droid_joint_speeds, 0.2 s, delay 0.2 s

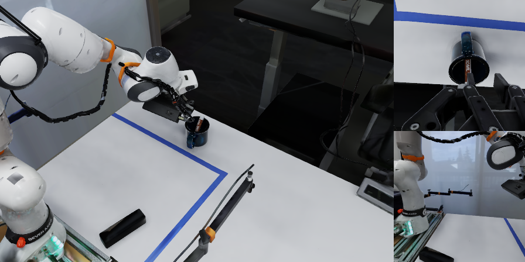R joints 2 7 -14 -132 20 157 -33, 592 -119 219, 35 4 -93, -7 100 2, 33. Camera -149 -704 1045, 59 41 -70, 57 -82 0

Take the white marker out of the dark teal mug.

[-0.04, 0.17, 0.06, 0.13, 0.06, 0.05, -0.04, 0.64]
